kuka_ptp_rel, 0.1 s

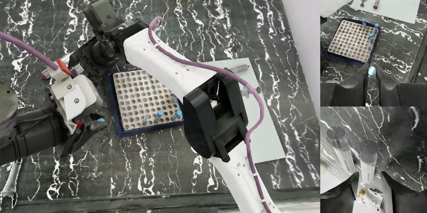R joints 40 150 129 -42 -15 80, 412 142 26, 19 48 -86, -54 -68 -50, 37. L joints -46 51 42 -11 11 5, 200 52 236, 50 -80 -35, -85 -53 -1, 14. Camera 23 15 703, 41 -13 -90, 1 -99 14

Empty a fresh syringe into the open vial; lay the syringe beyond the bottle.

R: PTP_REL {A1 -0.95, A2 -8.40, A3 -7.64, A4 3.19, A5 0.14, A6 -6.08}
R: GRIP(36.4)
L: PTP_REL {A1 0.26, A2 2.39, A3 -2.24, A4 7.41, A5 1.81, A6 0.84}
L: GRIP(0.0)
